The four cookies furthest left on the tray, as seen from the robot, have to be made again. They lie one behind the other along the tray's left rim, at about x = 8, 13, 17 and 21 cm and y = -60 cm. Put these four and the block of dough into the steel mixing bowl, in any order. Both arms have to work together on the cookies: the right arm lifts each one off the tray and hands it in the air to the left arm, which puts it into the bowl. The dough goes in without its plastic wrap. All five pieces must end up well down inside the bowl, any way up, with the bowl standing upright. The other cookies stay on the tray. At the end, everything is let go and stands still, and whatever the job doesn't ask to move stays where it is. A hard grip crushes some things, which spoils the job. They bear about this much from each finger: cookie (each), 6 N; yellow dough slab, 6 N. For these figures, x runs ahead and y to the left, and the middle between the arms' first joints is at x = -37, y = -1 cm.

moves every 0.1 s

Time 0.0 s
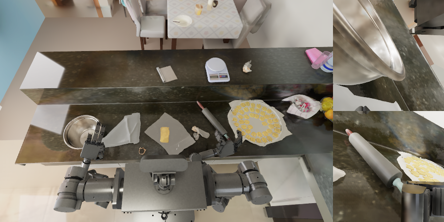C561 R608786364499534594405471510124e591786271 L392784359497563578497422563129e424783280

R503498504497498497460 L507492499500500500460
R506498507494495495460 L516484498500500500460
R511493514489490491464 L532472500499503502500e526492484
R515490520485487487460e530502491 L546462503497506505496e530490479
R516490522484486486510e534500493 L549471515494513511495
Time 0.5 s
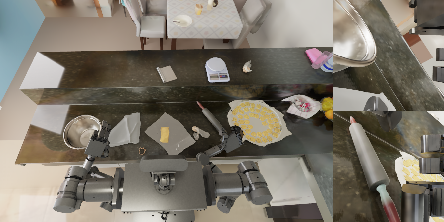C561 R614781372494552585401489499039e601787271 L407771361500566575508425566084e432781277

R516491522483486486500 L548484525492519515500
R516494523483485486500 L547494527492521517500
R516496523484485486500 L546502526492521518500e471506522
R516498523484486485500 L552508521492522519500e476502523
R516500523483486485500 L559511516492522519500
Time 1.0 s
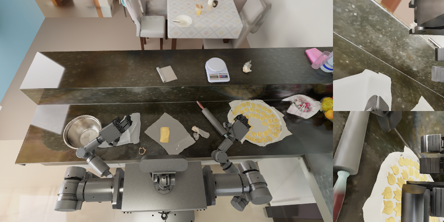C561 R623778385495578562405515473039e624783274 L434772374503579561556448564082e423781287

R515504523482485486500 L564513512492521518500
R515507523482485486500 L568516509492520517500
R516511523483486486500 L568517506492519516500
R515515523483486486500 L568517504493519515500
R516520522482486486500 L568518503493519515500
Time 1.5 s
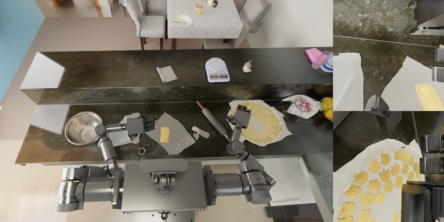C561 R632782399507594535422527443040e649768285 L470782379498589546588480542082e424773303

R517524522482486486500 L569519502493518515500
R518526522482486486500 L565522502494516513500
R518526522482486486500 L560525502495515512500
R515523518485489488500 L543528501497509507500
R513519513488491490500 L527528500499503502500
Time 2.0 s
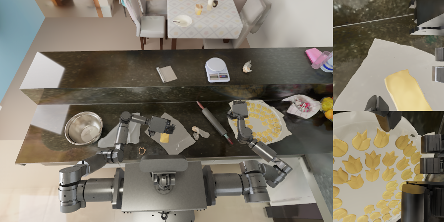C561 R640793411527596511446525419040e662749298 L499796381491592539598501520083e430758319

R508514508491494494500 L516523499
R505510504495497497500 L509513499
R502507500497498499500 L505505500
R501505497 L502501500
R500505497
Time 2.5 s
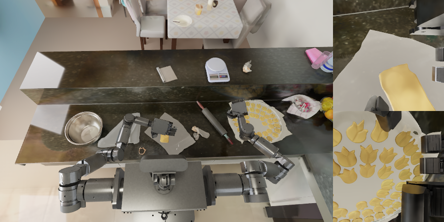C561 R642795414532595507451522416040e663745302 L502802381491592538598502520083e431756320

R500505497 L502499499
R501505497 L502499499
R501505496 L502500499
R500503498
hold
hold
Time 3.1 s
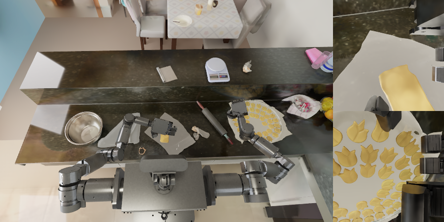C561 R642795414532595506452522415040e663746301 L502802381491592538598502520083e431756320

hold
R505508500504501504500 L502505498500499500500
R509515501508501509500 L503510496
R513520501509501510500 L502514495500498500500
R514522502511501510500 L502515496
R512521501510501510500 L502514497
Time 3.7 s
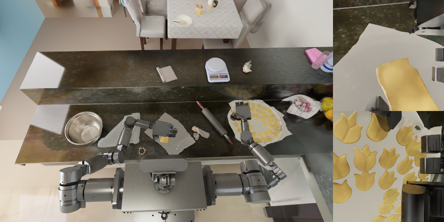C561 R647804415513597521445525420040e657759292 L503808380490592538597502522083e431759317

R511519501509501508500 L500511499
R507514501505500503500 L500508500
R502509500 L500507500
R500504500 L500504500
hold
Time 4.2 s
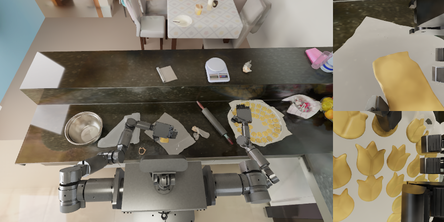C561 R650810415508596526444526422040e651766288 L504811379490592538598501522083e431759317

hold
hold
R499500501 L498501502500499500485
R498500503501500501500 L497502503500498500485
R499503502 L498502502500499500505
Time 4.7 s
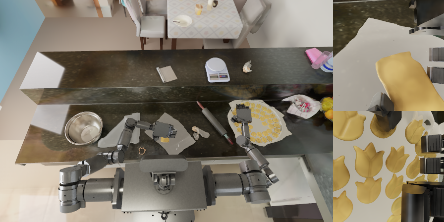C561 R649810415507596527444526422040e650766289 L503811380489592538597501523066e431759317

R500505500
R500504500
R500503500
R500502501499509500500
R500501503499519500500
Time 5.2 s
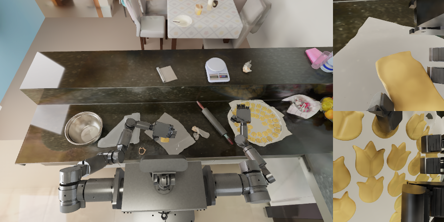C561 R650811416512596526436528428038e646769290 L503812380490592538597501523066e431759317

R495502503500521503500
R496501503501520502500
R497499502501511501500
R497497501
R500493500
